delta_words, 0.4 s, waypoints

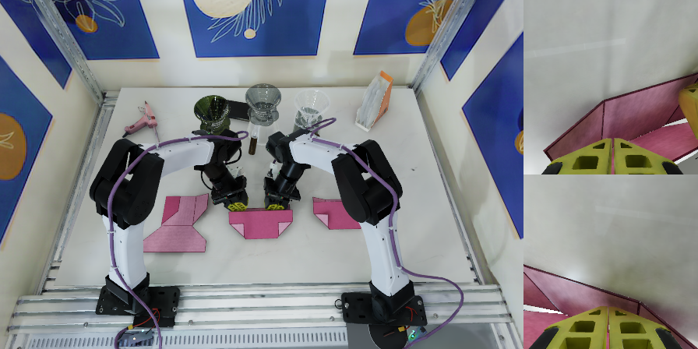R 22 837 380, -36 84 -40, 93 37 -7, 0. L -60 818 380, 43 84 -34, 90 -42 12, 0. Camera 851, -1 86 52, 100 1 0

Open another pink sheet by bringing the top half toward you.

R left 1 down 12 away 3 tipaway 2 L right 5 up 30 near 35 tipaway 3 tipright 1
